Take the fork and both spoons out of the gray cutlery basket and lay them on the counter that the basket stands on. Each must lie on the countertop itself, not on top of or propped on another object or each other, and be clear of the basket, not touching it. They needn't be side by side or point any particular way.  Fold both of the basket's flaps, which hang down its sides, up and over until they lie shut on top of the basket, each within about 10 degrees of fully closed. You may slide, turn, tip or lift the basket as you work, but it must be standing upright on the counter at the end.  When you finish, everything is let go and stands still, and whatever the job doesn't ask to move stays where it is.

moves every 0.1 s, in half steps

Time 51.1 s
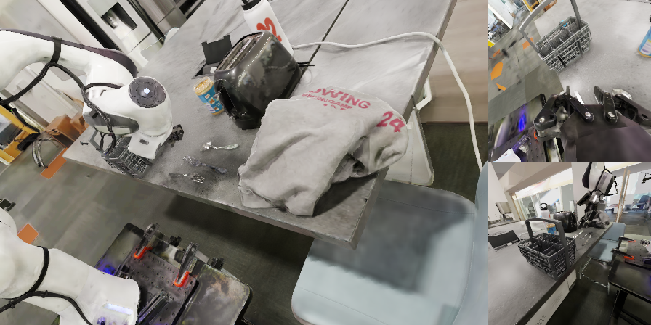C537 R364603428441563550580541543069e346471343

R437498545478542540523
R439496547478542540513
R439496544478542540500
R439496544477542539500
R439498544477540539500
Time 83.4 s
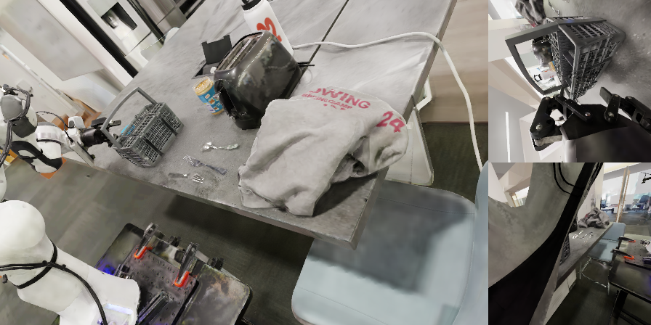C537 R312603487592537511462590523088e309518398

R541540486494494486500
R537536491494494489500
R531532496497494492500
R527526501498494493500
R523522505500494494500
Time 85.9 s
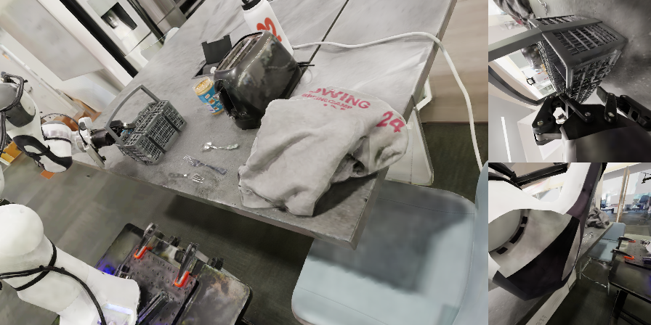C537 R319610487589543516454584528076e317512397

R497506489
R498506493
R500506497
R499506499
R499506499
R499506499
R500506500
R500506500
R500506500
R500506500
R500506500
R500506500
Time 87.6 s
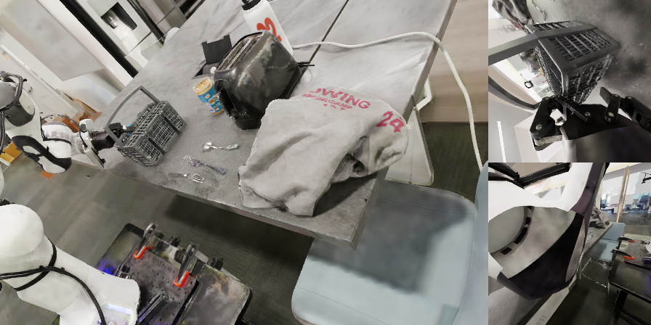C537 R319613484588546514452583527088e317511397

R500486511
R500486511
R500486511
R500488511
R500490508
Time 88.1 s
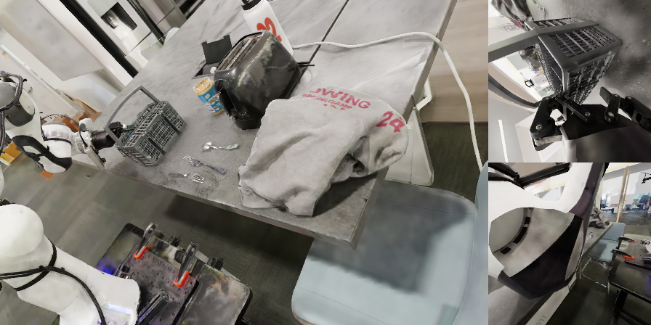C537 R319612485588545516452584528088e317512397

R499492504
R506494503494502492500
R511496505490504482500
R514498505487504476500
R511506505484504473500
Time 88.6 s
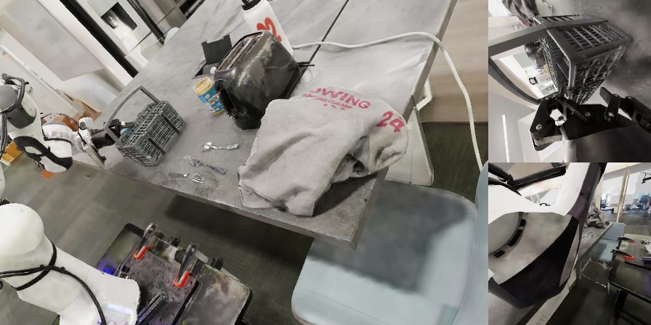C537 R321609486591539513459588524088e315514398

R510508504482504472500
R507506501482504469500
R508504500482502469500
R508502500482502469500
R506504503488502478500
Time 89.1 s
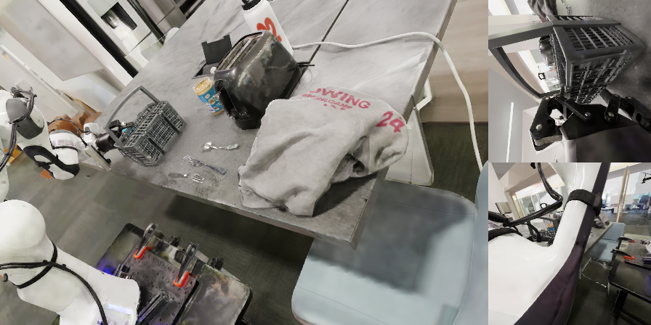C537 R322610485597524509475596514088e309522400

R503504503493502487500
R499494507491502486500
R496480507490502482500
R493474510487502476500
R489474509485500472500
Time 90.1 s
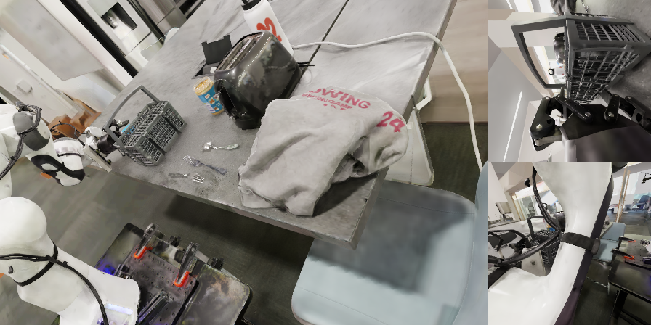C537 R320606486599509508491599504088e303531401

R504492501
R501494501
hold
hold
hold
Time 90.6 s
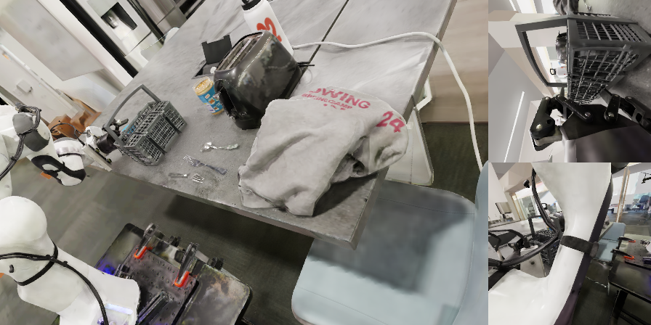C537 R321605487599507507493600504088e302532400

hold
hold
R493498504
R486496509
R479494513
R476492516
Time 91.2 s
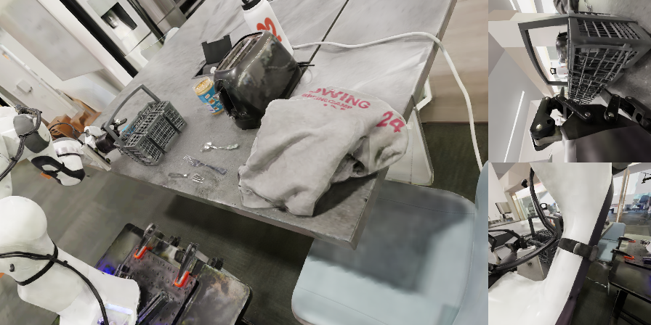C537 R319604488599507507493600504088e301533400

R475490515
R476490516
R476484516
R478476517
R482462513503502506500
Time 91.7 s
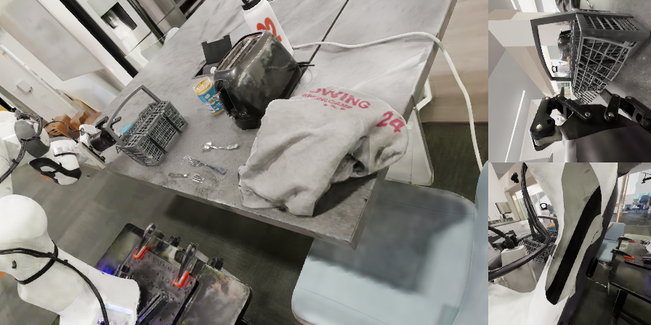C537 R314601491599507508493600504088e298534399

R486448512506502511500
R503430500513502524500
R517412488519500535500
R540408469524500545500
R561408453527498550500
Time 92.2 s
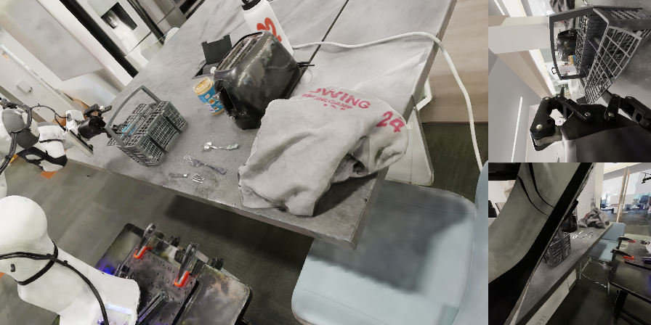C537 R315587493598519506480597514088e302523397

R578428436527496548500
R587446423525494543500
R572472422519494532500
R570490415520496531500
R569502414520496531500
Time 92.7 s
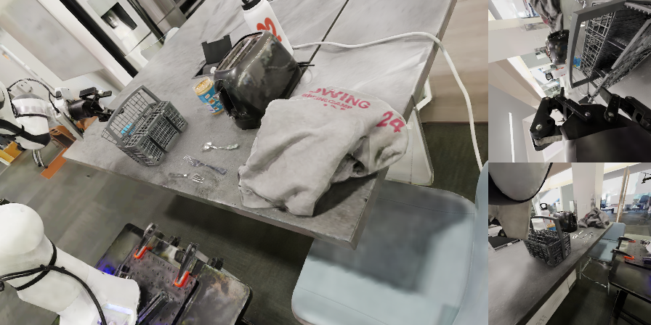C537 R328577487592539510460588525088e318497387

R549508425518496525500
R525466430520494525500
R499428438523492528500
R472390443526490528500
R462366444529488528500
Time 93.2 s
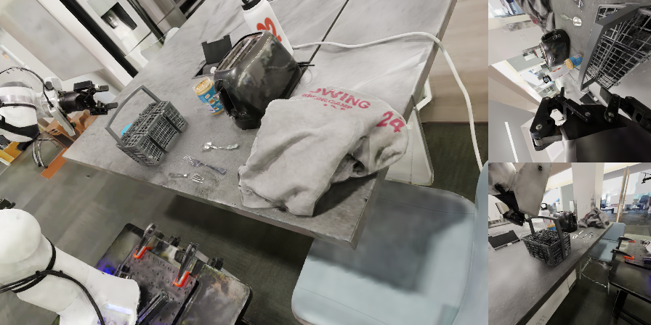C537 R332566482585549519448579533088e323483374

R471402450522490521500
R485448455512494514500
R496492463506496508500
R501518476502498507500
R501524482500498508500
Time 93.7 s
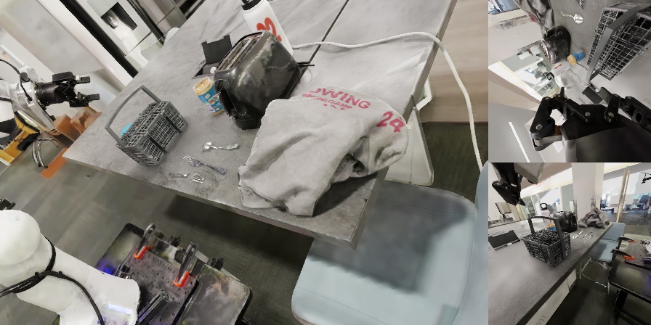C537 R329555478583551524444574536088e323476362

R498520484500498508500
R498510484502500507500
R497500486
R496494490
R497494494
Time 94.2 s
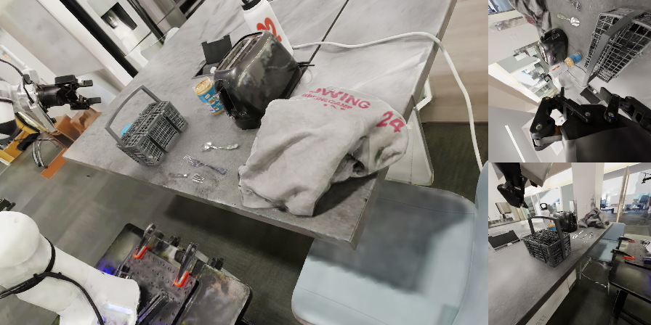C537 R329557476581554525441572536088e323475360

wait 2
R502504504
R502504504
R499504504
R499504504
R499504504
R499504504
R499504504
R499504504
R499502504
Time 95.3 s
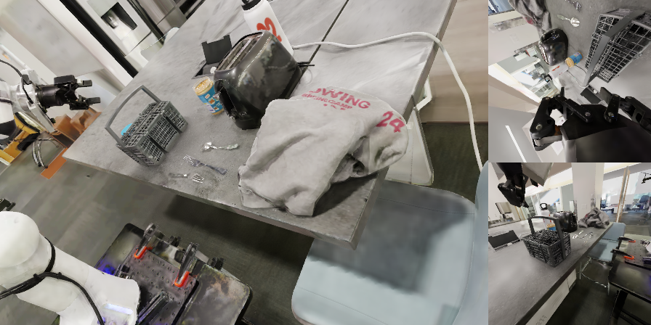C537 R329557475581554525441572536088e323475359

R499500504
R499498504
R499498504
R499498504
R499498504
R499498504
hold
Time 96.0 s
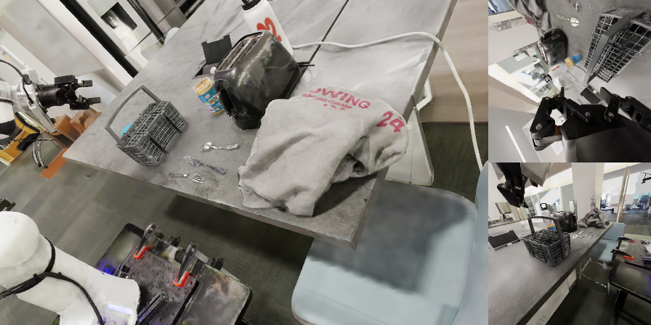C537 R329557476581554525441572537088e323475360

hold
hold
hold
hold
hold
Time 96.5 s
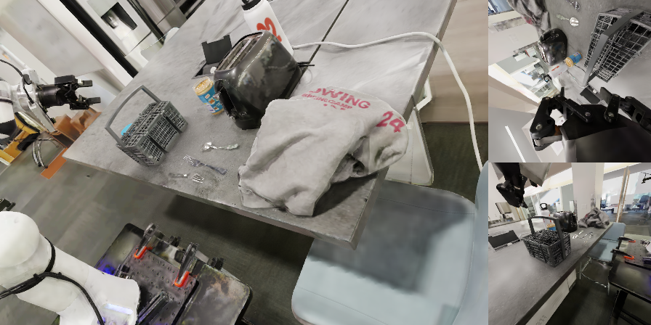C537 R329557476580554525441572536088e323475360

hold
hold
hold
hold
hold
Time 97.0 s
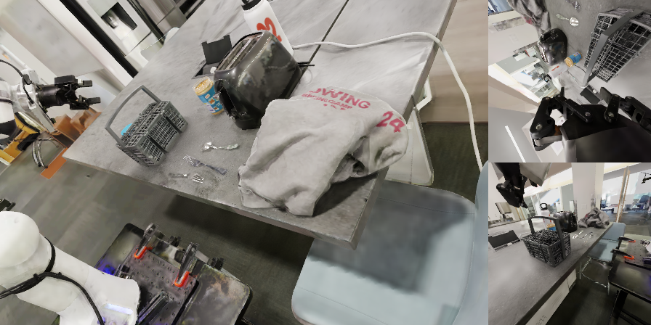C537 R329557476580554525441572536088e323475360

done
